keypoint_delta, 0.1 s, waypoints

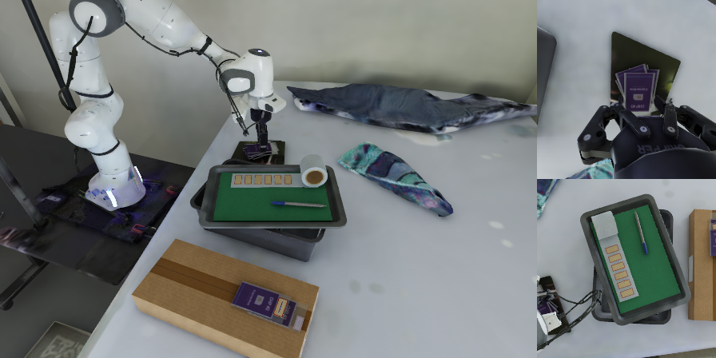R -23 655 995, 0 100 0, -14 0 99, 70. Camera 714, 0 64 77, 100 0 0

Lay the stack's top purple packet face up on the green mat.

R501501500500499503500500494
